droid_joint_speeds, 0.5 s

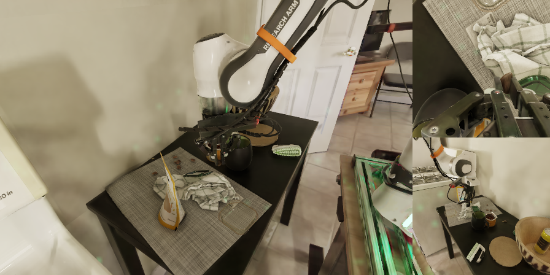R joints 2 11 7 -136 -2 144 65, 489 77 118, -5 0 -100, 82 58 -4, 16. Camera 282 573 542, 38 -76 -54, -91 -42 -4

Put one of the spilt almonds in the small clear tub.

[0.09, -0.14, 0.11, -0.22, 0.00, 0.08, -0.14, 0.99]
